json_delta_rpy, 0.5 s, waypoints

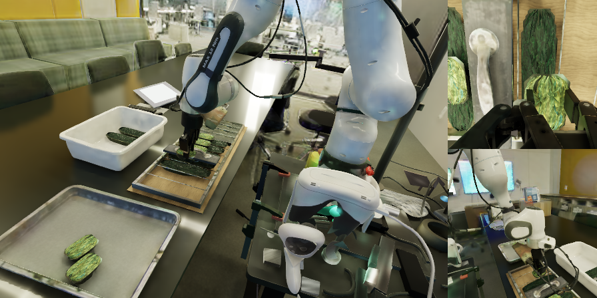R 491 19 102, 5 0 -100, -11 99 0, 37. Camera 123 716 586, 28 -82 -50, -92 -38 12

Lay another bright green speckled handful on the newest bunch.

{"arm": {"position": {"x": -1.8, "y": -2.7, "z": -32.9}, "rotation": {"roll": -0.8, "pitch": -0.4, "yaw": -0.3}, "grip": 0.00}}
